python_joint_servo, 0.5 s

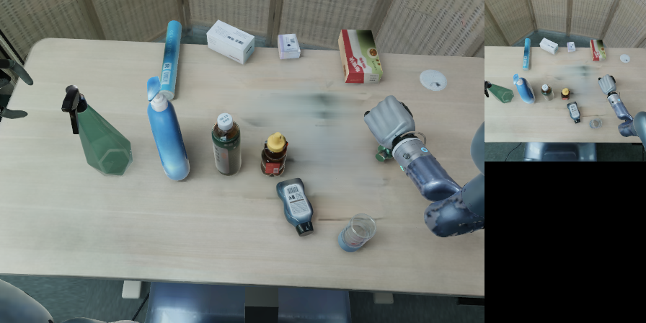R joints 65 -93 -31 -72 -35 71 -50, 501 -284 106, 14 -17 -98, 78 62 1, 64, tips -45 81 122, -60 136 133, -60 81 85, -71 68 75, -75 71 47. L joints -31 -64 14 -43 87 69 -73, 430 472 258, 17 -68 -71, 99 10 14, 58, tips -10 83 127, 3 134 140, 8 93 80, 28 73 79, 50 83 86. Camera 13 23 848, 46 3 -89, 7 -100 0
right.servo_j([1.127, -1.630, -0.543, -1.250, -0.616, 1.233, -0.866])
right.gripper.move(0.064)
right.move_thumb(-0.045, 0.081, 0.122)
right.move_index(-0.060, 0.136, 0.133)
right.move_middle(-0.060, 0.081, 0.085)
right.move_ring(-0.071, 0.068, 0.075)
right.move_little(-0.075, 0.071, 0.047)
left.servo_j([-0.539, -1.121, 0.250, -0.756, 1.517, 1.210, -1.279])
left.gripper.move(0.058)
left.move_thumb(-0.010, 0.083, 0.127)
left.move_index(0.003, 0.134, 0.140)
left.move_middle(0.008, 0.093, 0.080)
left.move_ring(0.028, 0.073, 0.079)
left.move_little(0.050, 0.083, 0.086)

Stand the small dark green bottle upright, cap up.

right.servo_j([1.075, -1.683, -0.563, -1.146, -0.637, 1.228, -0.863])
right.gripper.move(0.072)
right.move_thumb(-0.045, 0.082, 0.122)
left.gripper.move(0.064)
left.move_thumb(-0.010, 0.084, 0.126)
